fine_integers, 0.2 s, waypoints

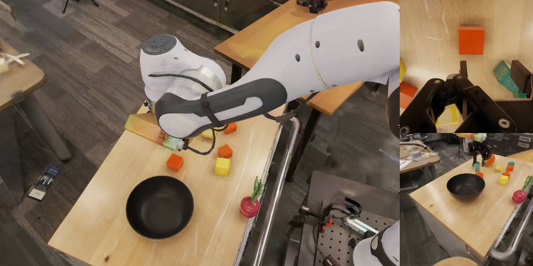R 632 -55 77, 0 0 -100, 100 -8 0, 57. Camera 371 396 817, 22 -56 -80, -93 -36 0
63197,-5493,7723,-23084,-21297,93,5691

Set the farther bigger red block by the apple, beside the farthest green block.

61810,-4046,8103,-23051,-21375,78,5621
